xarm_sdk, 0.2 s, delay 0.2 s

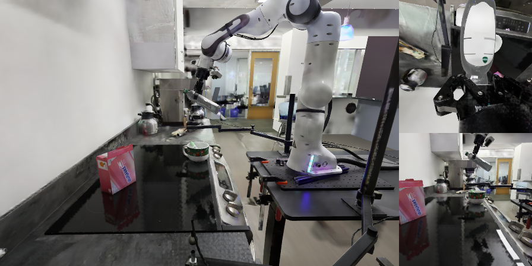R 507 -321 335, 32 4 -95, -12 99 0, 62. Camera 490 814 433, -1 -96 -27, -100 1 0
arm.set_servo_cartesian([506.7, -321.1, 334.9, 179.8, 18.7, -173.0])
arm.set_gripper_position(597)

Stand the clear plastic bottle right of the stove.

arm.set_servo_cartesian([475.0, -371.9, 366.9, 179.9, 26.8, -170.4])
arm.set_gripper_position(216)
